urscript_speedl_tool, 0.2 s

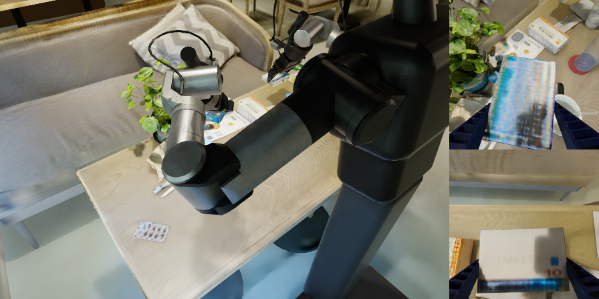R 220 719 1229, -34 84 42, 78 0 63, 102. L -44 580 802, 12 71 70, 98 0 -17, 80. Camera 839, -1 68 73, 100 1 0

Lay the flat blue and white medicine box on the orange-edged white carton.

speedl(in_tool([0.000, 0.000, 0.000, 0.00, 0.00, 0.00]), a=5) # right
rq_move(12) # right
speedl(in_tool([0.076, 0.047, 0.104, 0.01, -0.01, -0.01]), a=5) # left
rq_move(66) # left
